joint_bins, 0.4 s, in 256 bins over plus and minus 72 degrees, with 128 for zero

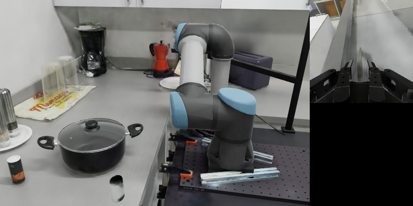R joints -265 -22 110 -92 -208 -86, -44 -533 -74, -85 -53 4, 5 -14 -99, 26. Camera 98 818 622, 18 -90 -40, -98 -19 0

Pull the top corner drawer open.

128 128 128 128 128 128 1
